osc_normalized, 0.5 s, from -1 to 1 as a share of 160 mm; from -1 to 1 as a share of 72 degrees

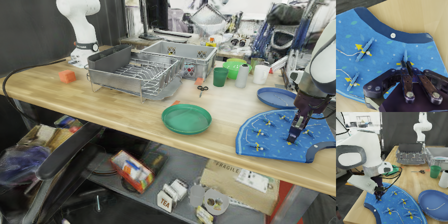R 415 -42 26, 0 0 -100, -36 93 0, 7. Camera 179 524 414, 75 -38 -54, -44 -90 2

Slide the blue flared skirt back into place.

[0.032, 0.120, -0.005, 0.001, -0.001, -0.036, 0.99]
